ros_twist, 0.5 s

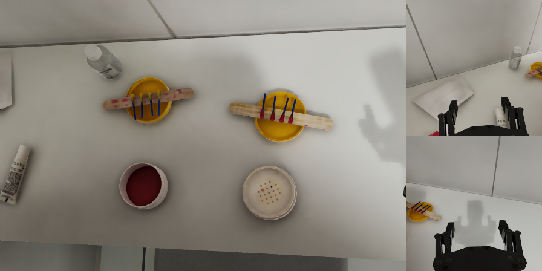R 261 -326 111, 92 28 -27, 29 -96 0, 70. L 274 309 105, 91 -28 -29, -30 -96 1, 70. Camera 154 -199 715, 22 23 -95, 4 -97 -23

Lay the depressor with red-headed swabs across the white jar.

right_twist: {linear: {x: 0.014, y: 0.017, z: -0.008}, angular: {x: -0.02, y: 0.07, z: 0.22}}
right_gripper: {position: 0.061}
left_twist: {linear: {x: 0.058, y: -0.122, z: -0.027}, angular: {x: -0.02, y: 0.20, z: -0.20}}
left_gripper: {position: 0.061}
